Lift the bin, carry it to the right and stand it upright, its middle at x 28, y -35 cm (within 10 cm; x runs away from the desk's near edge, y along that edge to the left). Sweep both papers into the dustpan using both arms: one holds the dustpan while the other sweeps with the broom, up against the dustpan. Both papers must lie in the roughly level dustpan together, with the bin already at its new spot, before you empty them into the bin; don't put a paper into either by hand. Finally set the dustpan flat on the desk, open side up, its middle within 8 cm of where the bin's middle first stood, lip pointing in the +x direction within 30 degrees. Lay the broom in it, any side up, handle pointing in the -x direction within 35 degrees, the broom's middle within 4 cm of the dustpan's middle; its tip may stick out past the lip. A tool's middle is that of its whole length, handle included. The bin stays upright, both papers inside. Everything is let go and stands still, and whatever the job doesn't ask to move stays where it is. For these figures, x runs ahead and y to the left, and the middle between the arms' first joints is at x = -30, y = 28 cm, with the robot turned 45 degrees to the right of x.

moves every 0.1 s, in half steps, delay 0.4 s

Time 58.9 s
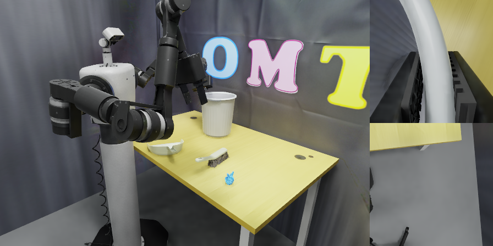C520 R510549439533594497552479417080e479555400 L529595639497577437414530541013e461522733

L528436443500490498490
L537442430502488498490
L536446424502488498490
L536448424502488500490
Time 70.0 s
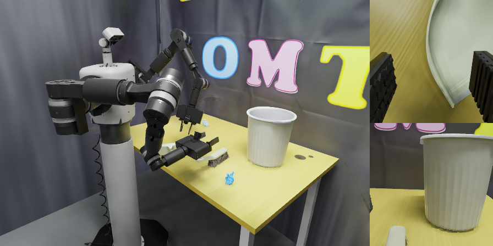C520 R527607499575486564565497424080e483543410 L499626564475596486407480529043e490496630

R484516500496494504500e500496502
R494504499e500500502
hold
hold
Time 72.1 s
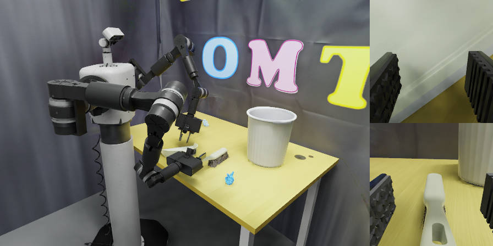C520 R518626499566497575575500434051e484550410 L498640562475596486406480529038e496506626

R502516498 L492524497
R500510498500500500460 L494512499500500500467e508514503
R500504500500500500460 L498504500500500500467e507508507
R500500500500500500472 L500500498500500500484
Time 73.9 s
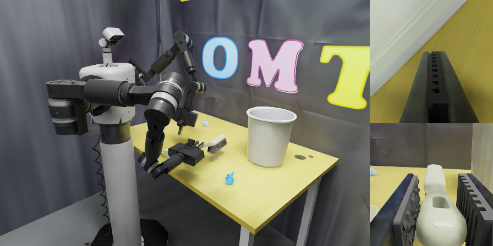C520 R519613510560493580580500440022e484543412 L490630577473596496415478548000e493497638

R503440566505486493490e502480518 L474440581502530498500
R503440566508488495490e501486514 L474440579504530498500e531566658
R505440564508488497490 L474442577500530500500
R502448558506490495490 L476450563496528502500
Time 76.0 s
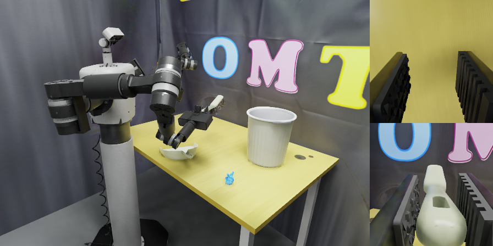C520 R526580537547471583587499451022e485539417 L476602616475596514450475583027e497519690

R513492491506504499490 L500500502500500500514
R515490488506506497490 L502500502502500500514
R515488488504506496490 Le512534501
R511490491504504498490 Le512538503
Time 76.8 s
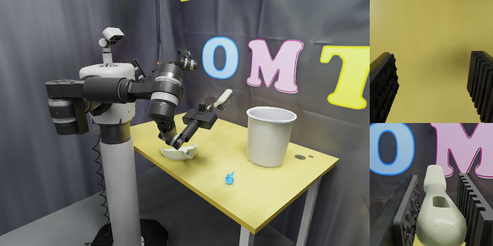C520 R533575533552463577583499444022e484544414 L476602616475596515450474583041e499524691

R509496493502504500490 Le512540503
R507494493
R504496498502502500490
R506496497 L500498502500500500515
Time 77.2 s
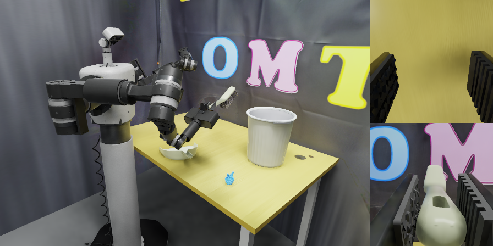C520 R535574531554460574581499441022e484546413 L477602617476596515450474583041e500527691

R506496497502502498490 L500498500500500500514e508532501
R506496495 Le510536499
R504498498502502500490
R504496498e497512492
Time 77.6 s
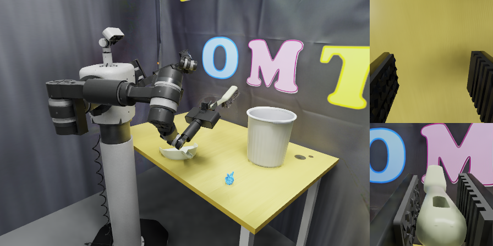C520 R536573530555459573580500440022e484547412 L476602616475596515450474583052e501531691

R502498498e497512492
R504498496502502500490 Le508532499
R504496498 Le508536499
R504498498502502498490
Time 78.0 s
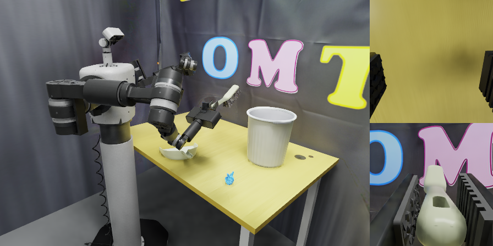C520 R537572530555458572579500439022e484548412 L476602616475596515450474583055e502534691

R504498498
R504498498
R502496498 Le506532499
R504496498502502500490 Le508534497
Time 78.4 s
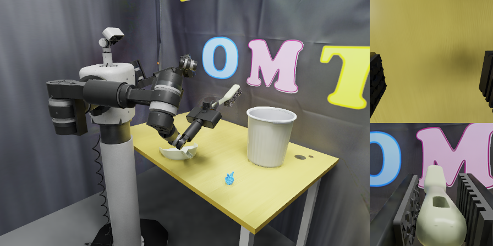C520 R538571529556457571578500438022e484549411 L476602616475596515450474583055e503537691

R504498498
R502498498
hold
Re500508496 Le504520500
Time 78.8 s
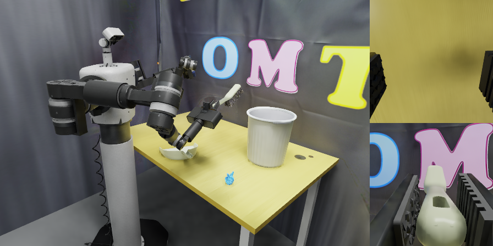C520 R538571529556456570578500437022e484550411 L476602616475596515450474583055e504540690

Re500510498 Le504518500
hold
hold
hold
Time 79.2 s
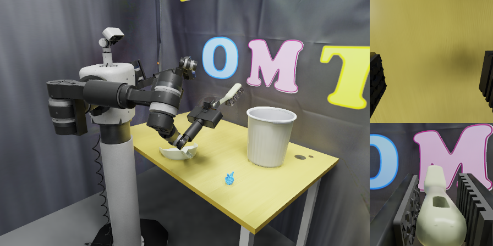C520 R539570528557456569578500437022e483550411 L477602616475596515450474583055e504541690

L501502490500498502500e503502494
L504508459499490510500e511490471
L510514419500480516500e518478442
L520524385502470520500e523468413
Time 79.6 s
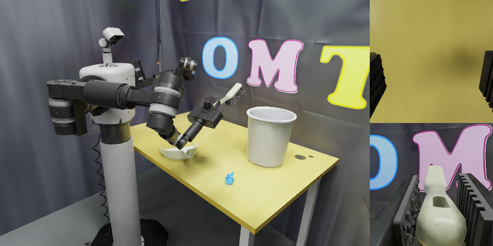C520 R539570528557456569578501437022e483550411 L476602616475596515450474583055e505542688

L540538359502462518500e523460391
L564554346503454510500e517458378
L591564348504450502500e509458370
L616570359503448492500e501462371
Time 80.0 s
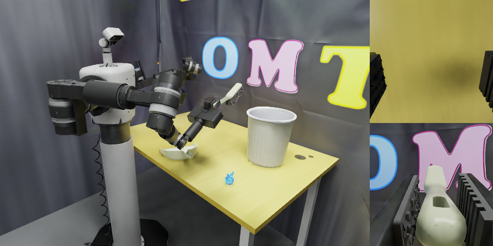C520 R539570528557456569578501437022e483551410 L479605600462592509442469575055e507539678

L634568377502452482500e493468380
L627554404502462478500e489476399
L606536433502472480500e488484421
L564518461501484488500e491492455
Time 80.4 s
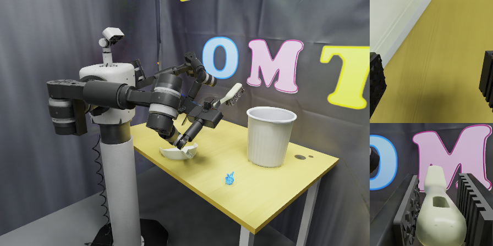C520 R539570528557456569578501437022e483551410 L498618567460591493418468548055e510531655

L525506485499494494500e496496482
hold
hold
hold
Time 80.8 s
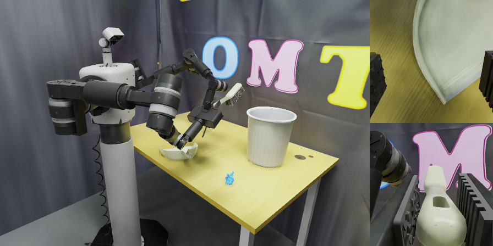C520 R539570528557456569578501437022e483551410 L520626552475596486406479528055e508527638

hold
L496512496500500500490
L495524494500500500490
L494528497
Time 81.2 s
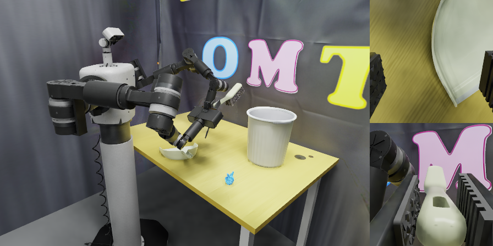C520 R539570528557456569578501437022e483551410 L521626551476596485406480527055e508526636

L494524497
L494524497500500502492
L494528497500500502492
L491528495
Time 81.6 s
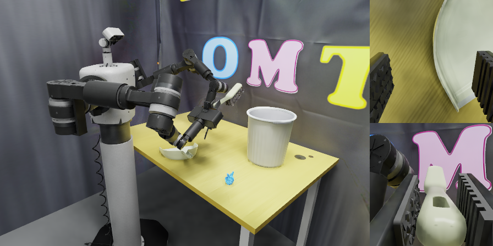C520 R539570528557456569578501437022e483551410 L521629550476596485406481527046e508528636

L492524497
L492524497
L492526497
L491528495
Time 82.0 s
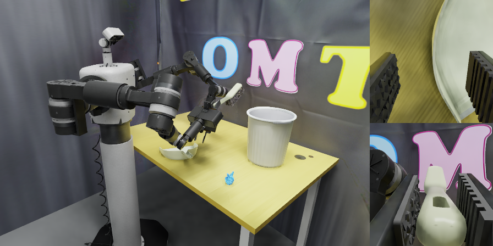C520 R539570528557456569578501437022e483551410 L519635550475596485406480527039e509531635

L494524497
L492524497500500500493
L492526497500500500493
L490528497
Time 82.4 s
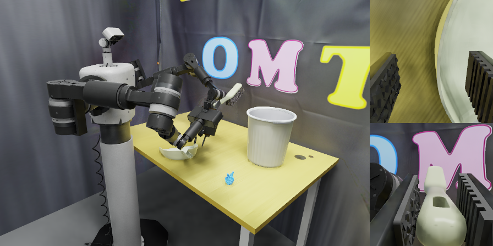C520 R539570528557456569578501437022e483551410 L518640549475596485406480527039e509534633

L492524497
L496512498502500500467
L498504500500500500467
L498500500500502500484
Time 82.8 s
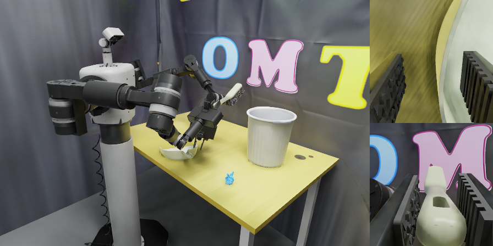C520 R539570528557456569578501437022e483551410 L517645548475596485406480527032e510536632

L500500500500500500494
L500500498500500500494
L500500500500500500494
L498478502
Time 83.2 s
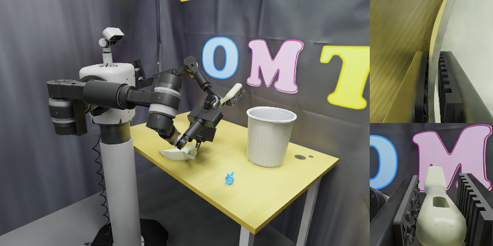C520 R539570528557456569578501437022e483551410 L516647548475596485406480527006e510537631

L498456504
L500438536504504502495
L497428569510510501495
L498434577510510501495
L498442577508508501495
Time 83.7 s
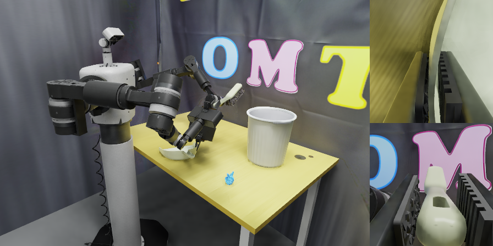C520 R539570528557456569578501437022e483551410 L515643548475596486406480528006e509534633

L501468544504504502495
L503488512
hold
hold
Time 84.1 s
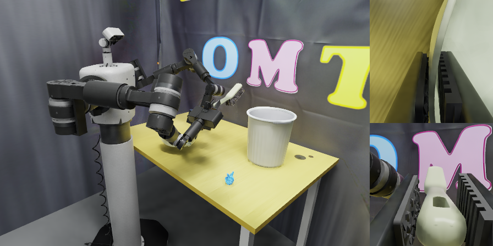C520 R539570528557456569578501437022e483551410 L513630564472596495409475532006e508526639

hold
L494500501500504500495e500502498
L477504506500514504495e504512504
L453508515499528510495e509528511
L434512523497540514495e514544519
L419512535496552517495e517558528
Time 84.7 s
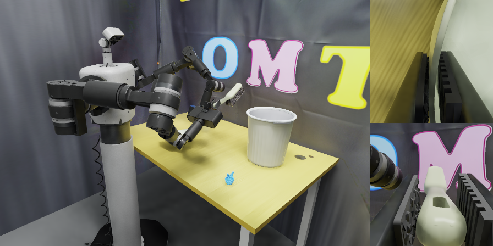C520 R539570528557456569578501437022e483551410 L514628566472596496409475533006e508524643

L414510541492560519495e518570534
L415506549488566519495e516582541
L422504558484572518495e515594547
L432504563482576516495e509604549
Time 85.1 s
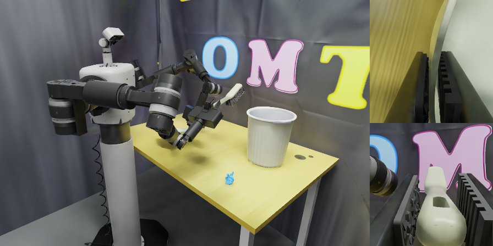C520 R539570528557456569578501437022e483551410 L501630571464593505426468559006e510532646

L451506569479576514495e503610550
L465506570477574512495e494616555
L481508572479570506495e486620556
L494510573478564502495e476620557
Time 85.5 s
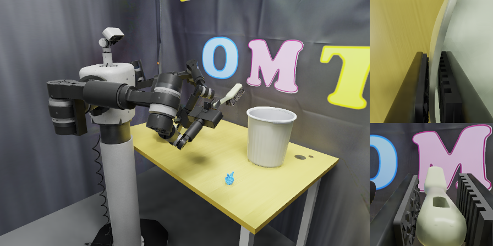C520 R539570528557456569578501437022e483551410 L485631584460590519474469592006e513550655

L506512574478558498495e466618562
L514512575481550496495e458614561
L518514581487542495495e450608558
L517516585491534493495e444600556
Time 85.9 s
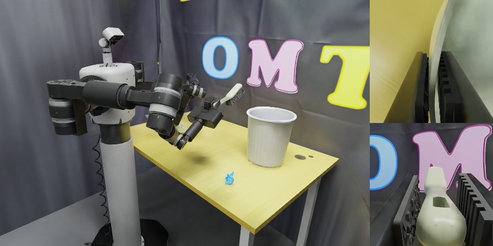C520 R539570528557456569578501437022e483551410 L482632600469591526529484594006e510574666

L513514589493526493495e437592555
L509512588497520494495e437582551
L503512588502514496495e438572545
L498508581502510498494e442558540
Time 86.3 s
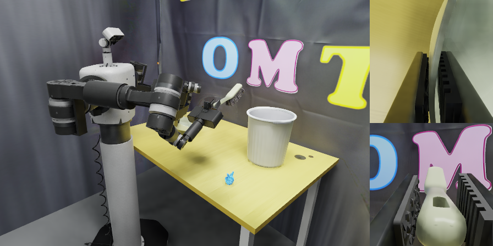C520 R539570528557456569578501437022e483551410 L487634618483595525560489579006e501596678

L494508575504506498493e447548534
L490506561504504500492e457536527
L489504547504502502493e468526519
L493502527e483514510
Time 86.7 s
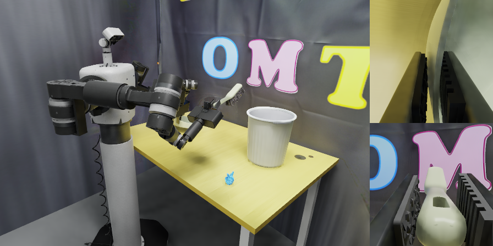C520 R539570528557456569578501437022e483551410 L489636637491596527569486571008e489611688

L497500510e492506505
L498500504
hold
hold
